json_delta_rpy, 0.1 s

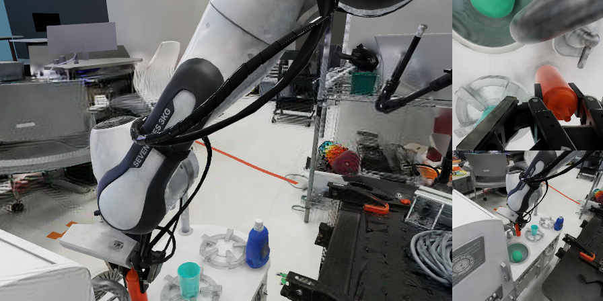R 681 79 77, 1 0 -100, 99 15 1, 33. Camera 281 425 567, 45 -81 -37, -88 -48 0

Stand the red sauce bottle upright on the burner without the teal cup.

{"arm": {"position": {"x": 2.0, "y": -17.4, "z": 15.5}, "rotation": {"roll": -0.2, "pitch": 0.0, "yaw": 3.5}, "grip": 0.00}}
